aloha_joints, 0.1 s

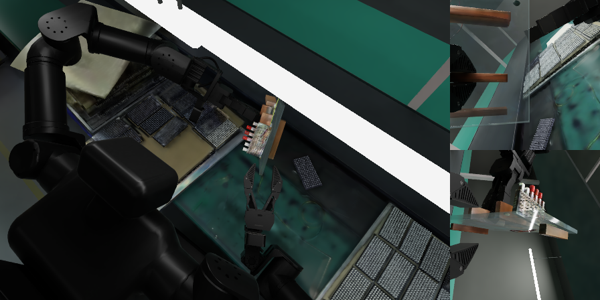R joints -33 -70 92 -120 -13 -50 -54, 371 -133 270, 82 48 32, 50 -86 0, 51. L joints 59 135 54 -105 -42 -14 16, 485 -42 307, 22 -92 -31, 65 38 -66, 13. Camera 16 -266 1030, 38 30 -87, 62 -79 0
[1.027, 2.362, 0.935, -1.838, -0.735, -0.251, 0.287, 0.12, -0.569, -1.228, 1.606, -2.093, -0.229, -0.867, -0.936, 0.48]

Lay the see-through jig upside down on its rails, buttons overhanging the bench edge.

[1.027, 2.362, 0.935, -1.838, -0.735, -0.251, 0.287, 0.00, -0.571, -1.223, 1.605, -2.096, -0.230, -0.863, -0.942, 0.46]
